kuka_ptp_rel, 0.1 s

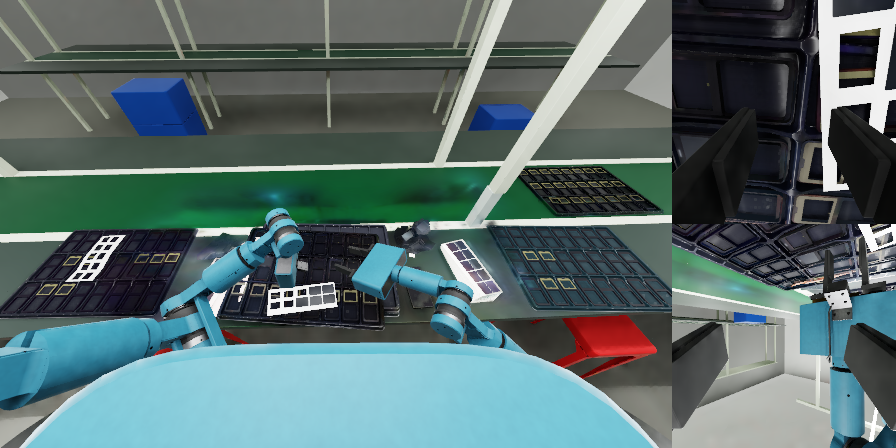R joints 109 -86 40 110 17 -50 3, 430 -33 203, 53 76 -38, -82 57 0, 67. L joints -116 -100 147 -92 -16 115 27, 442 145 75, 3 3 -100, -100 -1 -3, 40. Torso joints 417. Base. Head 0 48. Camera 63 2 770, 66 -1 -75, -1 -100 0

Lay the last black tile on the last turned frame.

R: GRIP(67.9)
L: PTP_REL {A1 3.40, A2 -1.73, A3 1.79, A4 -3.86, A5 3.19, A6 2.70, A7 -3.50}
L: GRIP(39.3)
